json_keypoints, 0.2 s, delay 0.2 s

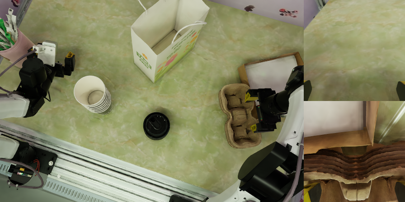R 361 -368 85, -13 25 -96, -92 -40 2, 79. L 371 336 60, 88 23 -42, 18 -97 -16, 93. Camera 116 -116 888, 22 8 -97, 31 -95 -1
{"right": {"points": [376.7, -398.7, 199.6, 406.0, -348.5, 83.6, 315.6, -388.1, 85.6]}, "left": {"points": [265.5, 308.0, 110.5, 380.8, 280.7, 50.8, 360.7, 390.4, 69.0]}}

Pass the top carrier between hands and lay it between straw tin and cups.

{"right": {"points": [375.6, -396.4, 192.6, 404.1, -341.4, 78.7, 314.7, -382.6, 79.0]}, "left": {"points": [265.5, 308.0, 110.5, 380.8, 280.7, 50.9, 360.8, 390.4, 69.0]}}
